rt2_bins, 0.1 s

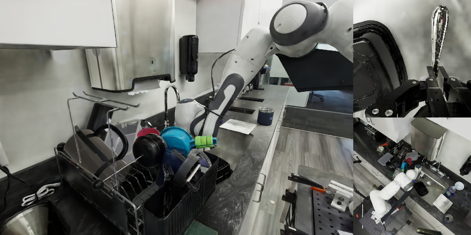R 620 3 -77, 2 1 -100, 63 78 2, 11. Camera 256 568 437, 54 -77 -34, -82 -57 -1

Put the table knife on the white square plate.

0 128 128 128 128 127 127 255
